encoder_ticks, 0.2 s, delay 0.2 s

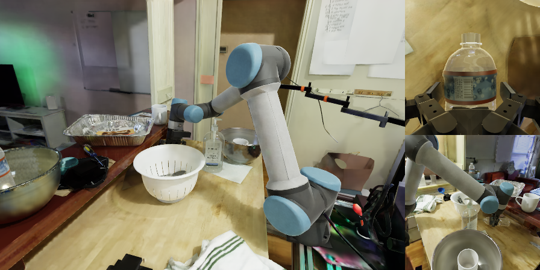R joints -219 -61 96 -119 -76 183, 594 -226 31, 8 25 -96, 67 71 24, 85. Camera 247 613 529, 20 -91 -37, -97 -23 4
-441,1356,3137,691,1188,4131,85

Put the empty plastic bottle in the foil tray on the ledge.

-438,1361,3143,684,1188,4138,45
